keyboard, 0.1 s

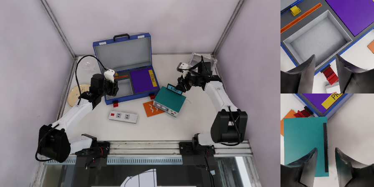R 205 791 514, -69 58 43, 53 1 85, 32. L -182 802 510, 35 55 75, 91 -2 -41, 36. Camera 962, -2 86 50, 100 3 0

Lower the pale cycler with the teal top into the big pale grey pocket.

R> x1 L> d10 r2 s2 e4 x4
